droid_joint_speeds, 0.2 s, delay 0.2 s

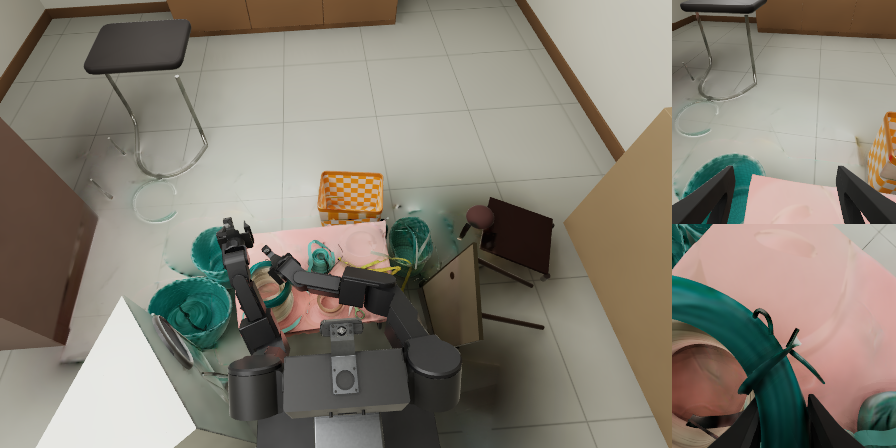R joints -53 -10 80 -68 -43 -31 60, 476 208 120, 47 32 -82, 68 -72 11, 28. L joints 27 -2 19 104 0 -11 -58, 549 332 309, 94 17 -29, 18 -98 0, 63. Camera -161 7 1383, 54 -1 -84, -6 -100 -3

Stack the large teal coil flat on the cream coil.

[0.00, 0.01, 0.00, 0.00, 0.00, -0.01, -0.01, 1.00, 0.00, 0.00, 0.00, 0.00, 0.00, 0.00, 0.00, 0.36]
